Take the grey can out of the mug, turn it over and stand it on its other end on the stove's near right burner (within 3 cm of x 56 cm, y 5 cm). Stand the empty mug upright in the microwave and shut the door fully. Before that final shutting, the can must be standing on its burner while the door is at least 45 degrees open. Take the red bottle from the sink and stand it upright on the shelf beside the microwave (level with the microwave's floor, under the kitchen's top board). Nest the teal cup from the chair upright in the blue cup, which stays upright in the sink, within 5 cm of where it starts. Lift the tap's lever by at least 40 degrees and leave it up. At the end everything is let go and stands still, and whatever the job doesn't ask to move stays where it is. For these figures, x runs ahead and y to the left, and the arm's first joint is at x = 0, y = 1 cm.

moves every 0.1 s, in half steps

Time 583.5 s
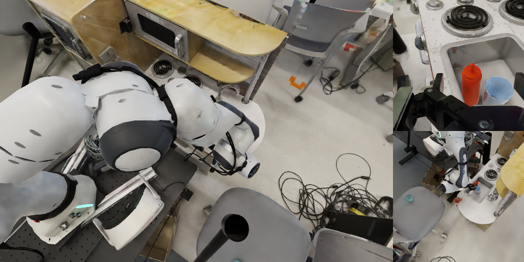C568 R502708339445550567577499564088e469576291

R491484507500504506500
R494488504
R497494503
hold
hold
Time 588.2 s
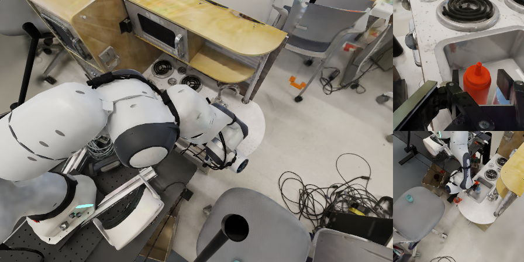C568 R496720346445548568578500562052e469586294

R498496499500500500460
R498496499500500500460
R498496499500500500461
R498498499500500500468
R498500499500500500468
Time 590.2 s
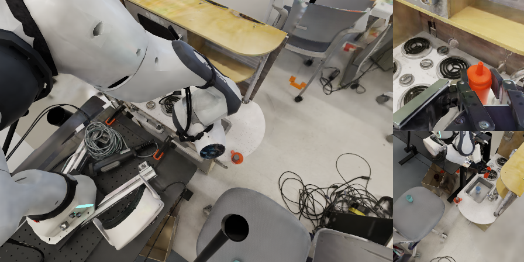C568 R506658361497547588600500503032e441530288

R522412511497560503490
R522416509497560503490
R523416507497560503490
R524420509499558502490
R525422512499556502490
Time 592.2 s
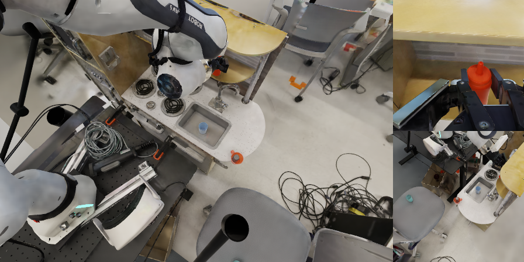C568 R523638384544548576587499450032e430526294

R530520529500508504490
R527524524501508503490
R524526520499508502490
R523526518499506502490
R521520517499506502490
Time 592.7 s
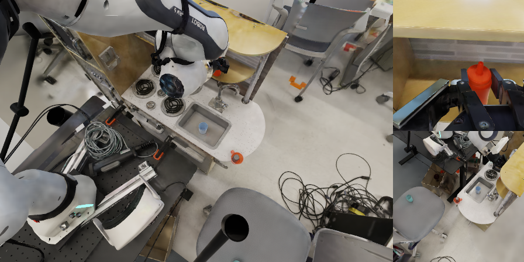C568 R524640385544549575586500449032e432528296

R523516518
R523512518
R521510517
R521510517
R522510515
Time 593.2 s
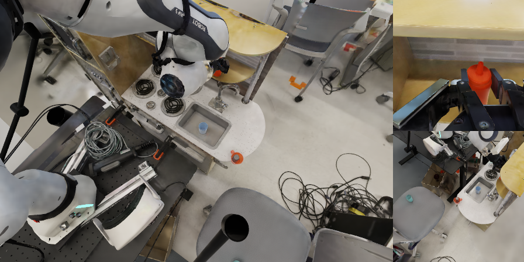C568 R525641386544549575586501449032e432528297

R520510514
R515508510
R509504506
R504502501
hold
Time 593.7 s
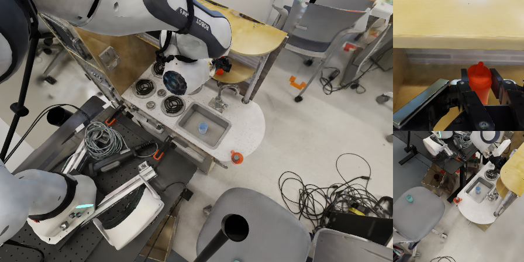C568 R527642388546549574585501447032e434530299

R497502497
R497502497
R497502497
R497502497
R497502497
R497502497
R497502497
R497502497
R497502497
R497502497
R497502497
R497502497
R497502497
R497502497
R497502497500500500528
R497502497500500500528
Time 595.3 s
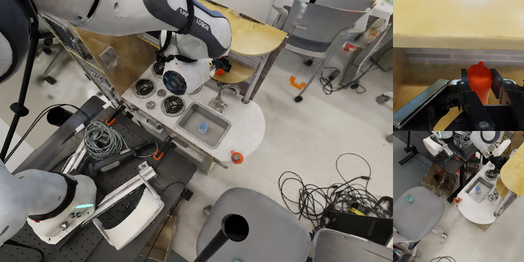C568 R527642388546549574585500447035e434530299

R497500497500500500528
R500494500501500498521
R494470483503500499533
R480452462503498497524
R475448454503496499527
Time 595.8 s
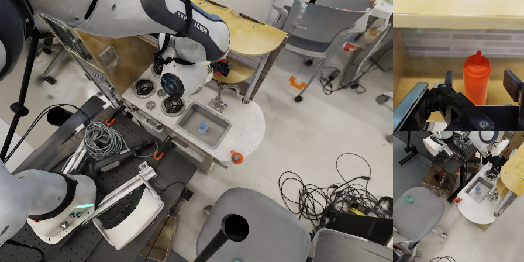C568 R525643386546550573585500447066e433530298

R475446454503496497522
R478452463505494498513
R480460473504492500500
R482468480504492500500
R485470483506492500500
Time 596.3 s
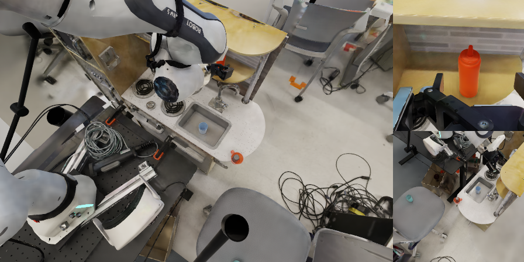C568 R522638378546551573585498448088e429524292

R486472486506492500500
R486472486506492500500
R490472492507494503500
R493474497507496503500
R493476502507496503500
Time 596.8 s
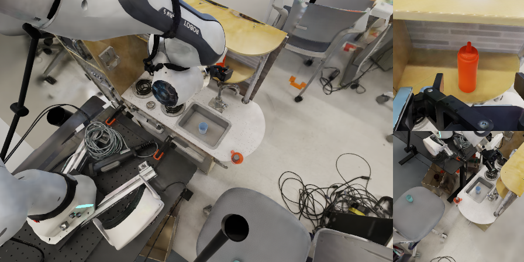C568 R521637375545551574586498449088e428523290

R494478504508496501500
R494480504507496503500
R496480505506496502500
R497482503506496502500
R497486503
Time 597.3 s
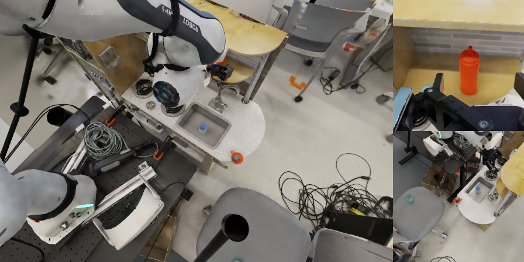C568 R521635376543549576587500450088e427522289

R497494501
hold
hold
hold
hold
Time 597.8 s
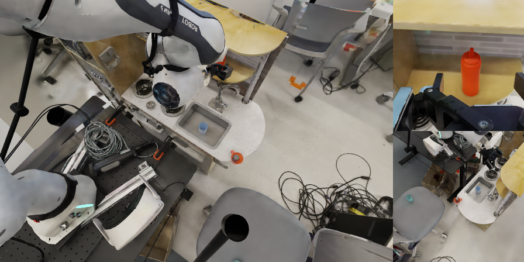C568 R520634376542549576587501451088e427522289

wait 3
R507504498497500497500e503504503
R523510492493496491500e510508506
R546522477488490482500e524516509
R576538459479484472500e541528516
R608556439470476460500e560542523
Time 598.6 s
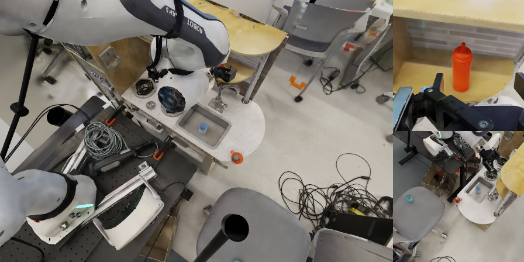C568 R523635373542550576589494455088e428522288

R634576421461468451500e576556530
R649596404453460445500e588572532
R657614383444452440500e599586532
R660630361437444437500e607598529
R656642338429434436500e609610523
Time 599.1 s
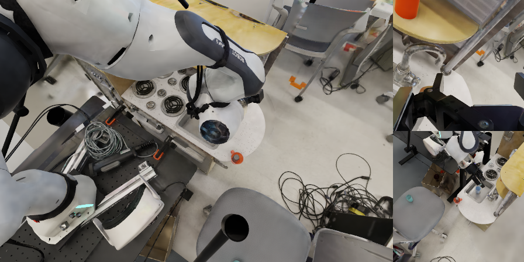C568 R546650351540558571589457485088e441531290

R646654314422424437500e609622517
R606616372442442456500e580596516
R595622357439436459500e577604511
R581634330432422460500e578614505
R574652284421402461500e582632493
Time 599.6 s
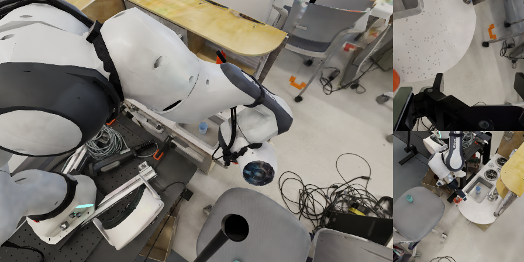C568 R563675314529578556564441549088e457548289

R558618334440426472500e564608495
R545624314440418479500e563618486
R529628294433404485500e559626482
R512636256426388492500e558640473
R514602321446414496500e544614481
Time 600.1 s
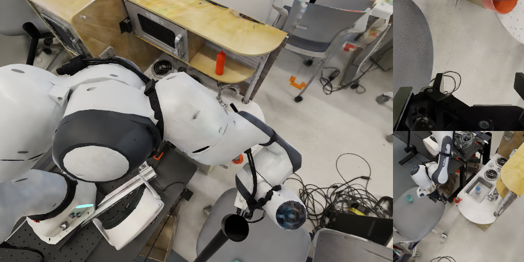C568 R564698271511594532521467592088e468566284

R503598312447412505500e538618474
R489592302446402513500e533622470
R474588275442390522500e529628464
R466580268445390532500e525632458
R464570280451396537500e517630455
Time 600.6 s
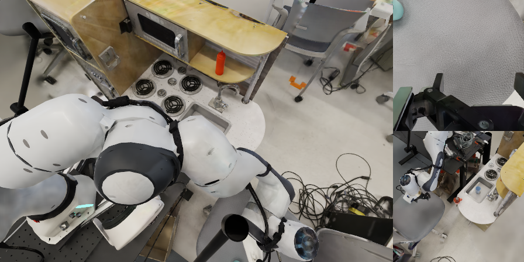C568 R553714228487599498468497595088e474583277

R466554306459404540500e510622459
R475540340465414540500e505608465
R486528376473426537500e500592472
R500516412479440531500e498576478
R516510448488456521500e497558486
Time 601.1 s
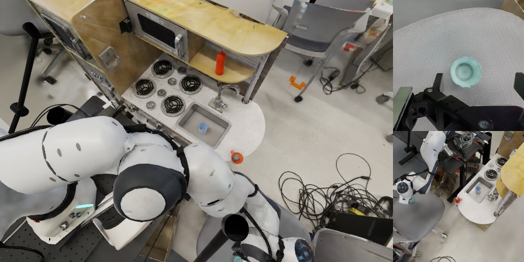C568 R542720198469591471433501574088e475597270

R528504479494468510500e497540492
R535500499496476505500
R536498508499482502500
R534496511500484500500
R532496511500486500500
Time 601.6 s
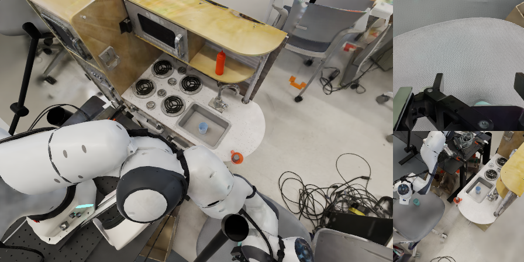C568 R542721195468589468428500570088e475600269

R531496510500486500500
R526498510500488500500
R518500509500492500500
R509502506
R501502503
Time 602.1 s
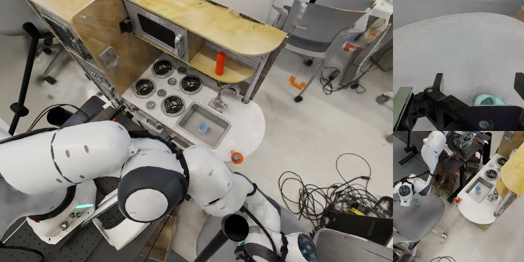C568 R546720197470589466424500565088e475602269

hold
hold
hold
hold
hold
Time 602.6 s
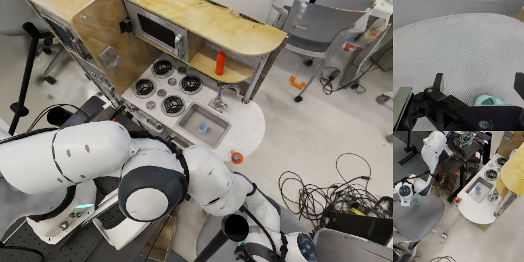C568 R546721196470589465424500565088e475602269

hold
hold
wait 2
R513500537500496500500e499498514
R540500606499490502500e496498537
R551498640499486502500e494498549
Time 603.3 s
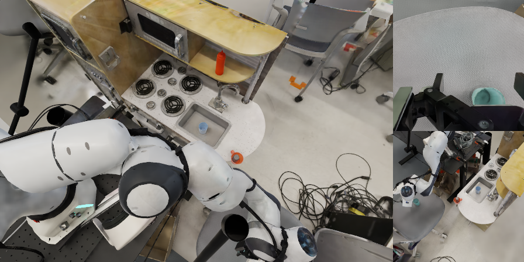C568 R548721203471589465422499563088e475602271

R542498617498490499500e494498538
R526498566
R509500516
R501500487
R500500485
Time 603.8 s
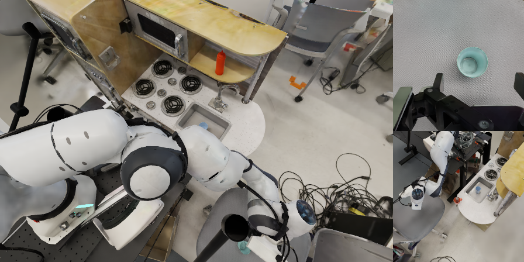C568 R552721215473589463420500559088e474602277

R500500489
R504500500
R508500507
R510498508
R507498505
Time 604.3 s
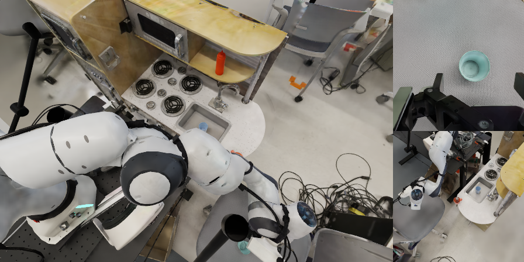C568 R552721214472589463420500561088e474602276

hold
hold
hold
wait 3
R494518493499498502491
R490532487499498502491
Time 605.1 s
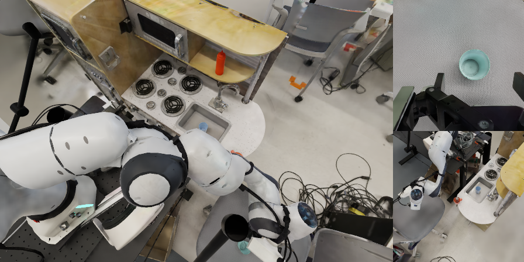C568 R553721215472589464421500561086e474602275

R488542482499498502493
R492538482
R497538481498496499492
R500536485497496497492e501516477
R501534487497496497494e501512477
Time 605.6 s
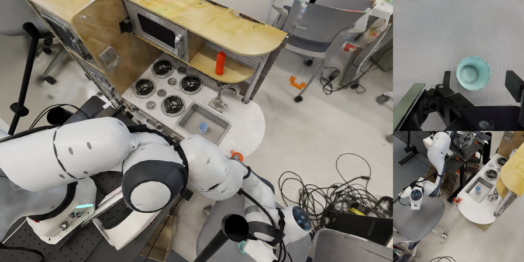C568 R550727212471589464421499561070e474604273

R500530489
R500522489
R502518490
R502520490
R501520492
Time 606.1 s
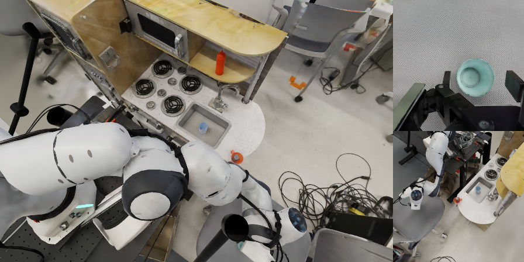C568 R549730211472589464421499561070e474605270

R501518492e500510483
R503516493e500508485
R502514494
R502508494
R503504497
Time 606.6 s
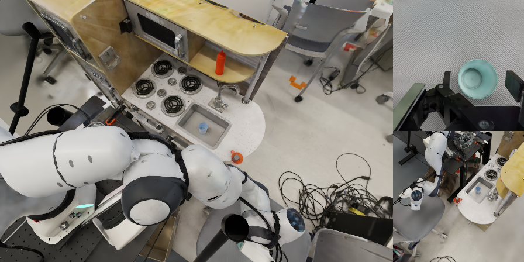C568 R549731210472589464420500560070e474605269

R501504496
R501504498
R499504497
R499504497
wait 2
R498502499500500500460
R500502500500500500460
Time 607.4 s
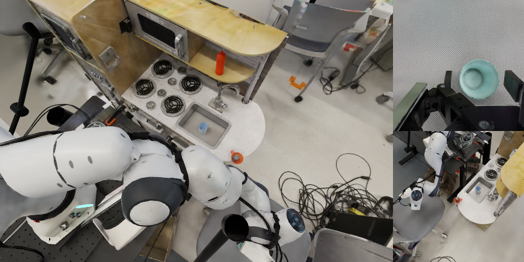C568 R549731210473589464420500560068e474605268

R500502500500500500460
R500502500500500500460
R500502500500500500460
R500502500500500500460
R497466507500502500460e506458502
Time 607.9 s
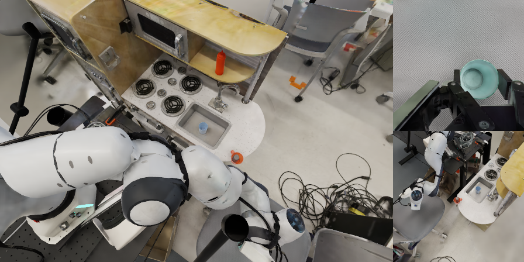C568 R549731210473589463420500560049e474605269

R496430516500506500490e506424517
R486422542502514501490
R474420567504522501490
R457434588503530503490
R445450603503534508490
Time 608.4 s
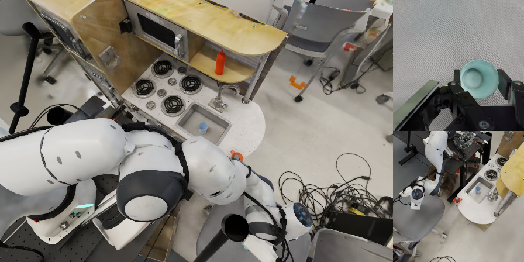C568 R551723217472589465426503567049e475597272

R438460609503536508490
R439464607503536508490
R440464605504538506490
R440462603504538506490
R440460603507540505490
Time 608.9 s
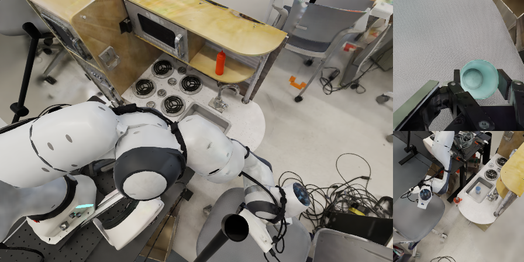C568 R545720233465589470439503579049e474592279

R442460604507540505490
R442458604507540505490
R441458606507538505490
R441458606506538507490
R440460605504538506490
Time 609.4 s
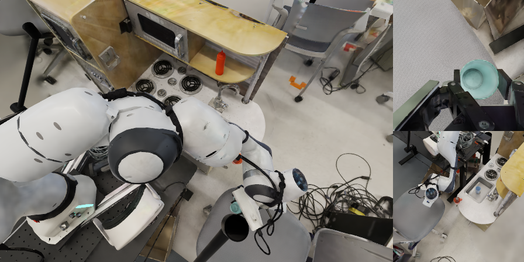C568 R540717252460589479459503591049e472587286

R441460606504540506490
R441460606505540504490
R440460605507540505490
R440458603507538505490
R440456603506538507490
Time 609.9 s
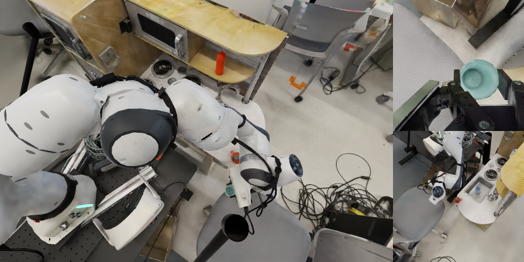C568 R535714269457589488479503598049e469582292

R440456603506538507490
R440456603506540507490
R440458603504540506490
R438458603504538506490
R438458603504538506490
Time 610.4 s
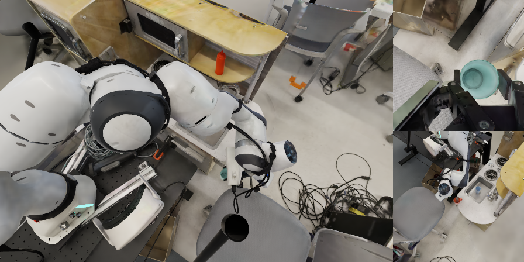C568 R530711287456590498501503600049e466576297

R438460603506540507490
R439460601507540505490
R442464600507540505490
R442466598505542504490
R444468598503542503490
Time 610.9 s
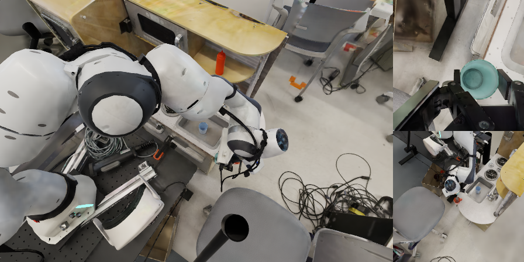C568 R524708305455589509523502597049e462571302

R447472597504542501490
R447476597504544501490
R448478595504546501490
R448480594502546501490
R449480592502546501490
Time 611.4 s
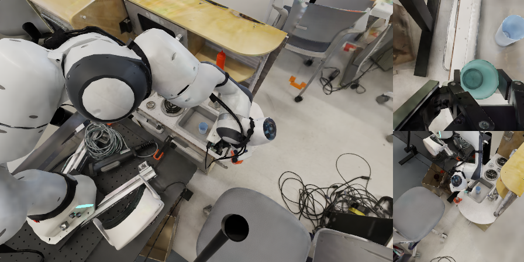C568 R519708323459589520547501588049e457568307

R448480594502546501490
R447482593502546501490
R449482585502542501490
R452480574502538501490
R458480559502534501490
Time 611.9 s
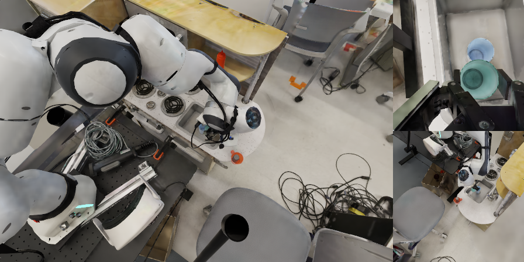C568 R514708340466589529567501574049e453565312

R465480536502524501490
R468480526504520501490
R470480523504520501490
R472480523504518501490e474472511
R470480523501516503490e473474513
